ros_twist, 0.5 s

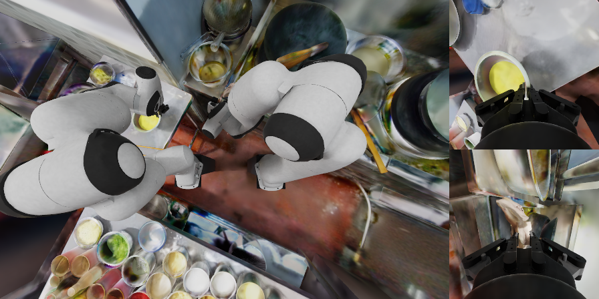R 404 -38 87, 81 -38 -44, 40 -20 90, 22. L 288 410 98, -15 35 -93, 33 -86 -38, 4. Camera -8 -32 864, 12 7 -99, 1 -100 -7

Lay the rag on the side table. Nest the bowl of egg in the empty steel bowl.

right_twist: {linear: {x: 0.001, y: 0.000, z: 0.001}, angular: {x: 0.00, y: 0.00, z: 0.00}}
right_gripper: {position: 0.000}
left_twist: {linear: {x: 0.000, y: 0.000, z: -0.001}, angular: {x: 0.00, y: 0.00, z: 0.00}}
left_gripper: {position: 0.000}
